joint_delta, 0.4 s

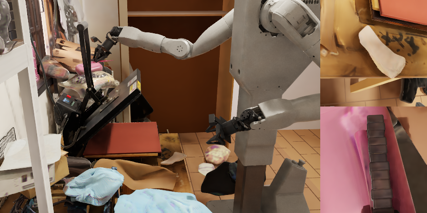R joints -52 -12 -27 48 57 -30 71, 853 -465 416, 63 32 -71, 46 -89 0, 23. L joints -45 19 12 -124 43 38 16, 317 253 216, 67 -48 -57, -15 -83 53, 55. Torso joints -135. Base. Camera 650 1492 819, -9 -93 -34, -100 10 0

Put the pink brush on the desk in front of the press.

R503500500511504495513493 L500500500500500500500499 B500500500
